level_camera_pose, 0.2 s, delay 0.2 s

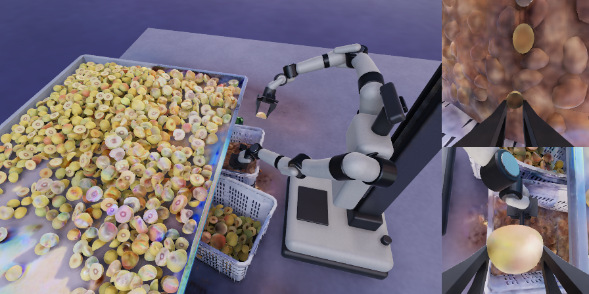R 208 887 1033, -30 80 -52, -95 -23 19, 51. L 85 1215 956, -23 94 25, 93 28 -22, 16. Camera 1399, 0 74 68, 100 -1 0
R552722508470580448405477519051 L521804489477594525593528478016

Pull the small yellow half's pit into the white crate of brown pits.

R552722508470580448405477519048 L522804489478594524593528478013
